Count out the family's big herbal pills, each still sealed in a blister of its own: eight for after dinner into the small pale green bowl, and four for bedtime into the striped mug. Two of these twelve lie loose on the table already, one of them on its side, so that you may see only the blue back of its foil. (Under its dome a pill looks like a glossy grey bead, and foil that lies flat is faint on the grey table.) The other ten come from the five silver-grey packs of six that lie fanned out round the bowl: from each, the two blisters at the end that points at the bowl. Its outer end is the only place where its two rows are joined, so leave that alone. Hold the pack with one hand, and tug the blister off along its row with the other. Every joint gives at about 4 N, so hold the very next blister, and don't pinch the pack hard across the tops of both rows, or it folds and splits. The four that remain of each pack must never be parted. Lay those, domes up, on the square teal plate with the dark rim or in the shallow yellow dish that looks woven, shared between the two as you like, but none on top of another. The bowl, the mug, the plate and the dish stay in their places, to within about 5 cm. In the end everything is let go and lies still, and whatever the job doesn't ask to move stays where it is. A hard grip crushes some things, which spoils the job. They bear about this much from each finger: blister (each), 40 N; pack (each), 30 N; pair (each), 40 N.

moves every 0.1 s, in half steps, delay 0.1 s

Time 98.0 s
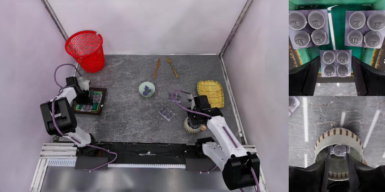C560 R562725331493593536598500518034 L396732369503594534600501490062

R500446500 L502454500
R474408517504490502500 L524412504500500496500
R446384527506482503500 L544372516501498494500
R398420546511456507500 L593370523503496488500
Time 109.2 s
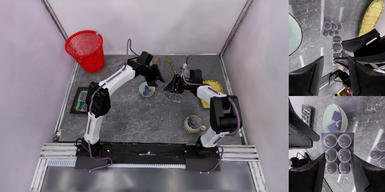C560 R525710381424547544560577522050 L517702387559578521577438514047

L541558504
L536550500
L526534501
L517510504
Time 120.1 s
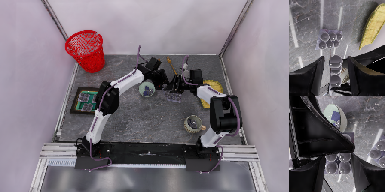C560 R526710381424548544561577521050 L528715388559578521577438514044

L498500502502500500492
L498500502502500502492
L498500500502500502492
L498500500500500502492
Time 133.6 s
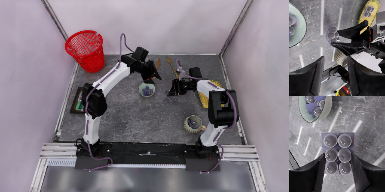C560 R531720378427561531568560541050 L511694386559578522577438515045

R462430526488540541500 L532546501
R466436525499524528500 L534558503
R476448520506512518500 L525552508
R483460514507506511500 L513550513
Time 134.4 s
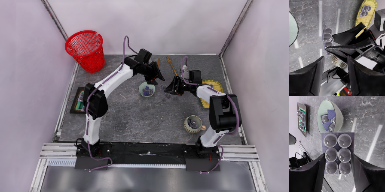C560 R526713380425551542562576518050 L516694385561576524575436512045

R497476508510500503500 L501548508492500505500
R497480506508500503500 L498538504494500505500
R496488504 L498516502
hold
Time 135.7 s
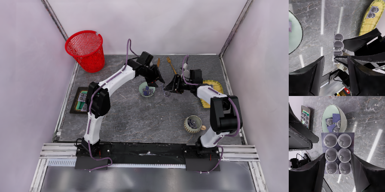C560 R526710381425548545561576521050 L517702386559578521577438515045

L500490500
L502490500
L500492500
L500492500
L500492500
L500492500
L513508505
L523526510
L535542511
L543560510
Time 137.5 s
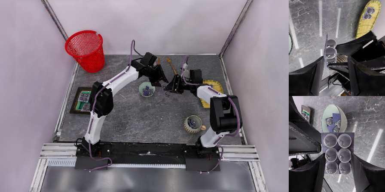C560 R526710381424548545561576521050 L522703387561576522576436511045

L508538501494496505500
L508538501494496505500
L506536501494496505500
L504526502
L500510504
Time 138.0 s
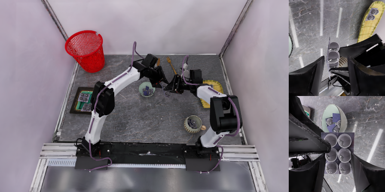C560 R526710381424548545561576521050 L523707387559578521577438514045

hold
L500494502
L500494502
L498494500
L498496500
L500496500
L500496500
L498496500
L500496500
L500496500
L498496500
L500496500
L500496500
L500496500
hold
L500496500
L502498500500500500495
L504500498500500500495
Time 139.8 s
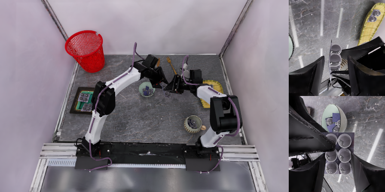C560 R526710381424548545561577521050 L523709388559578522577438515045

L504502498500500500492
L504502498500500500492
L504502498500500500492
L504502498500500500492
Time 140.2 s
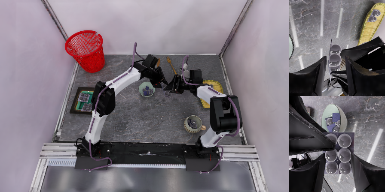C560 R526710381424548545561577521050 L523709388559578522577438515036

L504502498500500500492
L504502498500500500492
L502502498500500500492
L502502498500500500492
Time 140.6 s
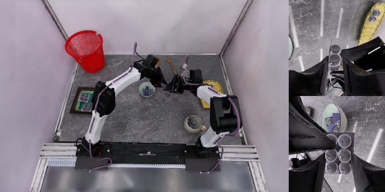C560 R526710381424548545561577521050 L523709388559578522577438515026

L504500498500502498492
L504500498500502498492
L502500504500502498495
L501500510500502498495
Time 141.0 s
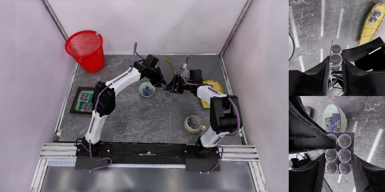C560 R526710381425548545561576521050 L523709388558578522577438515022

L498498522500502498506
L494496537
L481496548500500500500
R496500496 L467498552
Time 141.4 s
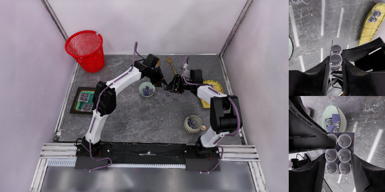C560 R526710382425548546561576521050 L524709388558579520578439515022

R493500495 L421506550500494524500
R495502492 L378514550501488548500
R497504492 L338526548501482570500
R502502498 L308546533497478587500
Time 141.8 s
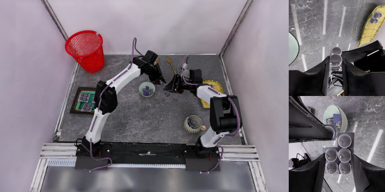C560 R525710381424548544561577521050 L519706394553582522581443515022

R502498504 L331592503487486576500
R503496506 L364624485482494560500
R503496506 L406622481482500540500
R503496506 L438596486486502525500
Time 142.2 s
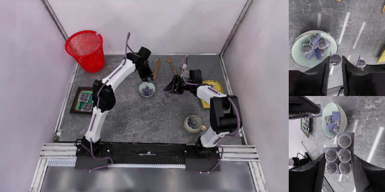C560 R525711380424549544561577519050 L500713398527593525591467524022

R503496506 L464546502497502514500
R503496506 L473526509501502510500
R503496506 L470524503497502510500
R500496504 L468526497495502511500
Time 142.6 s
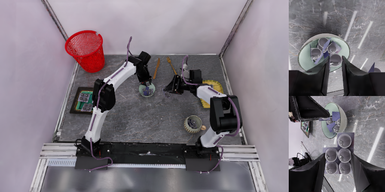C560 R525710380424549544561577520050 L498719397524594524593471524022

R500498504 L467526495495502511500
L467526495495502511500
L469524495495500511500
L480512498497500508500
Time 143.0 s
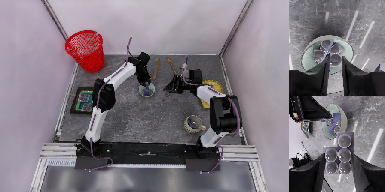C560 R525710381424548544561577521050 L496721397522595523593473523022

L489506495
L495504492
L499504492
L499504492
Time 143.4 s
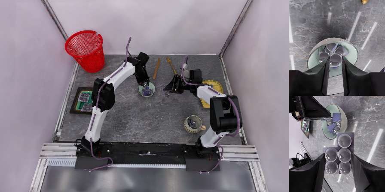C560 R525710381424548544561576521050 L494722397520595523594475523022

L501502494
hold
hold
hold
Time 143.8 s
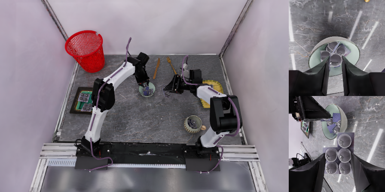C560 R525710381424548544561576521050 L493722397519596522594476524022

hold
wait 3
L502500502500500498525
L502500502500500498525
L502500502500500498519
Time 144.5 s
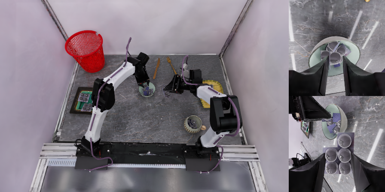C560 R525710381424548544561576521050 L493722397519596522594476524036

hold
hold
hold
hold
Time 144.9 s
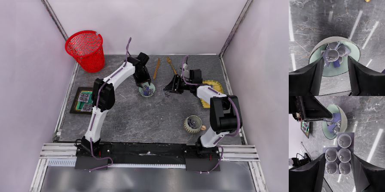C560 R525710381424548544561576521050 L493722397519596521594476524046

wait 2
L500478496
L495458490
L540432482502506476500
L588408475503510453500
L640402470507514431500
L678394468512516416500
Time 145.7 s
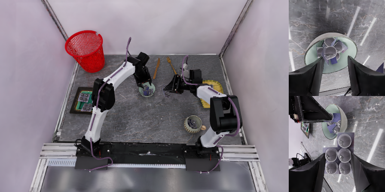C560 R525710381424548544561576521050 L497720395526595519593470523046

L673426465513514426500
L653460467510510443500
L608482479508504463500
L577486490507500473500
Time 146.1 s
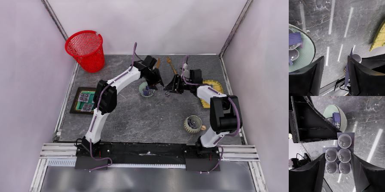C560 R526710381425548545561576521050 L518717390550584518583447516046

R491498495 L566480495506502477500
R489498493 L562478494506504477500
R489496491498494502500 L564472494506504479500
R487494491498494504500 L563466492506506479500
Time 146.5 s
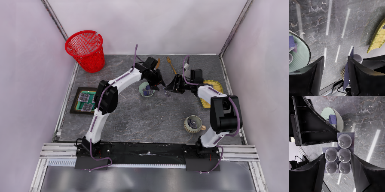C560 R528711382427549547563575519050 L520719390552583520582445518046

R487494491498492504500 L561464492506506479500
R487494491498494504500 L560460494508506479500
R487494491500494504500 L558456494508506479500
R487494491500494504500 L558454494508506479500
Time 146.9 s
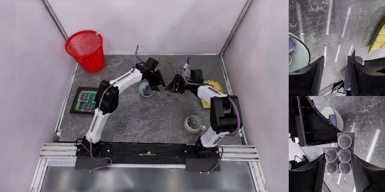C560 R528711382427550547563575519050 L520720390551584519582446519046

R487494493500494504500 L558454494510506479500
R489494493500494504500 L558454494508506479500
R489492493500494504500 L558454494508506479500
R487494493500494504500 L558454494508506479500
R489494493500494504500 L546462495510506479500
R489494493500494504500 L534470497510506479500
R489494493500494504500 L524478498510506479500
R489492493500494504500 L514482497508506479500
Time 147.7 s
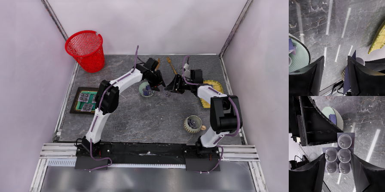C560 R527711382426549546563575520050 L520722389551584519582446519046

R496494496 L508466499510506479500
R500496502 L502450504512504481500
L496442502513502485500
R504500504 L492434501511502487500
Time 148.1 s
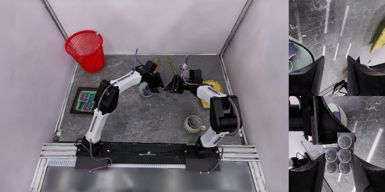C560 R525710381424548544561577521050 L520724388554582517580443518045

R507500505 L490426499511504487500
R509502509500506496500 L488418497511504487500
R509504509500506496500 L485412495511504487500
R511504511500506496500 L485408491511504489500
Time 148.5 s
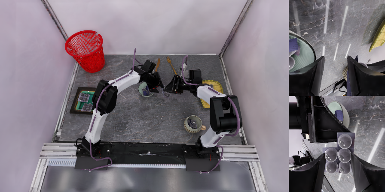C560 R524710380422547542559578522050 L518722388555581518579442518045

R511504511500506496500 L493412491509504489500
R511506509500506496500 L503416490507506491500
R511508507500506496500 L515420492507506491500
R511508505500506496500 L526416497507506491500
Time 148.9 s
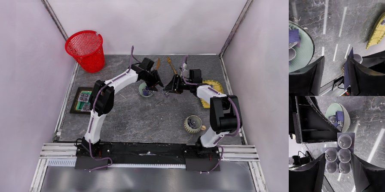C560 R524709380422547543559577523050 L517716388556581519579442518045

R509506505500506496500 L530420503509504489500
R506506501 L537428506509504487500
R504504500 L528456499505504491500
L517480490
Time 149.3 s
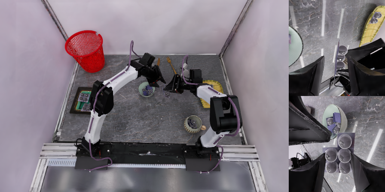C560 R525710381424548544561576522050 L519707390558578522577438515045

L509494489
L507496491
L507492493
L509490493
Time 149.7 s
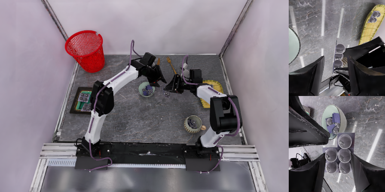C560 R526710381425548545561576521050 L520707389558579521578439514045

L509490493
L508490495
L506494495
L502496500
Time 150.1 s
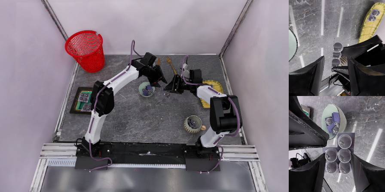C560 R526710381425548544561576521050 L521706388559578521577438514045

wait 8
L507508505
L515516509500502500500
L527530507500518500500
L536546500498534502500
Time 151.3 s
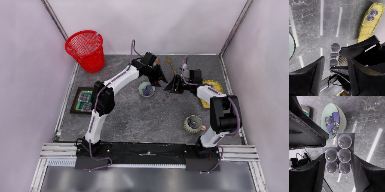C560 R526710381425549544561576521050 L522706389560577521577437514045

L533554489496534504500
L526554477497528506500
L511538471497518506500
L508514479500514502500
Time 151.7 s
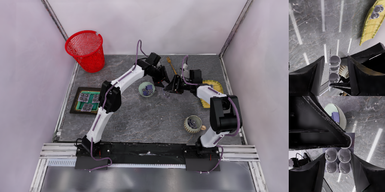C560 R526710381425549544561576521050 L528713390561578513578438507045

L505500489502510500500
L502496496502508500500
L500502496502506502500
L497508494500506502500
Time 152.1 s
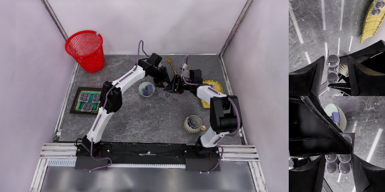C560 R526710381425548544561576521050 L529712389562578512578437504045

L495514492500506504500
L495514492500506504500
L497514492500506504500
L497514494
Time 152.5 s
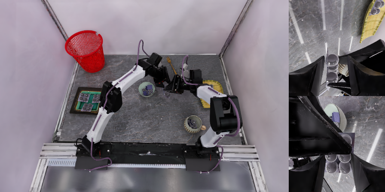C560 R526710381425548544561576521050 L529712389562578511578437503045

L497512494
L500508496
hold
hold
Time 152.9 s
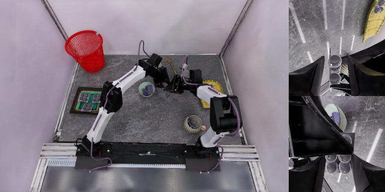C560 R526710381425548544561576521050 L528713389561579510579438502045

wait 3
L500502502500498500495
L502504502500498500495
L502504502500498500492
L502504502500498500492
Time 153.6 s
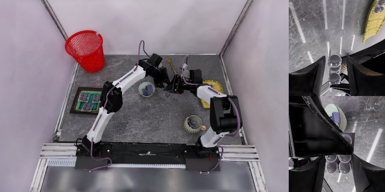C560 R526710381425548544561576521050 L529713388561579510579439502041

L502504502500498500492
L502504502500498500492
L502504502500498500492
L502504502500498500492
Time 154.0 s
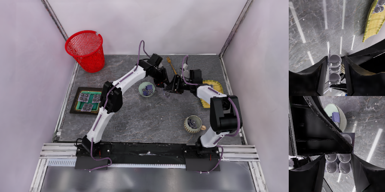C560 R526710381425548544561576521050 L529713388561579510579439502030

L502504502500498500492
L502504502500498500492
L502502502500498498492
L502500502500500498492
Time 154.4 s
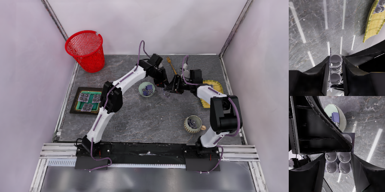C560 R526710381425548545561576521050 L529714388561579510579439502022

L501500508500500498495
R498496502 L499496514500500500495
R498496502 L497494528500500500506
R498496500 L494490541
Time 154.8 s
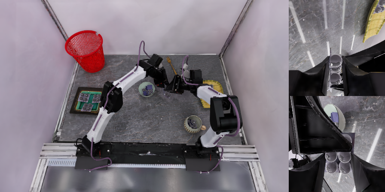C560 R526711381425549545562576520050 L529714388561579509579439502022

R494496499 L476488545
R489496495498494502500 L458486544504498504500
R515498490496494500500 L402488524507496531500
R543500490496496498500 L354488509512494557500
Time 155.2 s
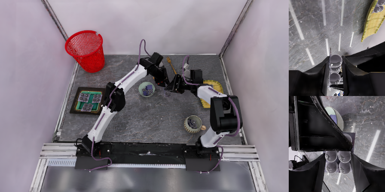C560 R527710382426549546563575521050 L530714389562578505578438503022

R590506493492500485500 L310496493514490579500
R629510503493506471500 L271500483518488597500
R657510506491510451500 L311504475513492571500
R666520493486508437500 L367506479512500543500
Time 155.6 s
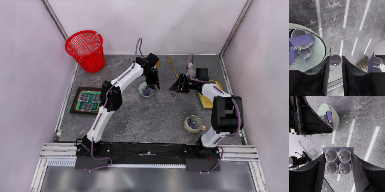C560 R537709382427552545565574519050 L509720388534594508593465507022

R679536480474510422500 L415516494511502525500
R694550473467514411500 L457522512511504511500
R708558467460516405500 L478500522513504505500
R715566462456516402500 L482488520512502503500
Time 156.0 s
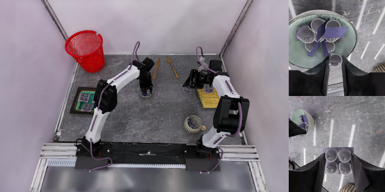C560 R559706385449571548584552513050 L499725384522597508597477506022

R715572458457516408500 L479482516510502503500
R713570459459514416500 L479482514508502503500
R683582460465510433500 L481478510506502503500
R657592466471508449500 L481478508506502503500
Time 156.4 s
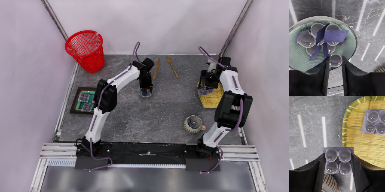C560 R585713383482589541598520501050 L499726385522597511597477505022

R608598471476504464500 L482478506506502503500
R574598479483502474500 L486478503
R548588477486502479500 L488480501
R540572482488502483500 L492484499
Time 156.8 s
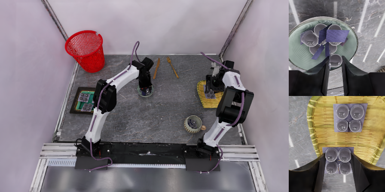C560 R596723381493593535600508499050 L497725386521597513598479504022

R539552486490502485500 L496492496
R537544486490502485500 L497500494
R534540481489504487500 L499504494
R534538475485504487500 L499506494
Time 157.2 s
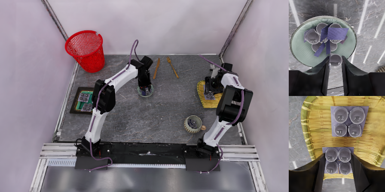C560 R597727383494593537600506500050 L496722387521597514598478503022

R531536473485504487500 L502506496
R531536473485504487500 L502504498
R531534473485504489500 L502504498
R531534473485504489500 L502504498
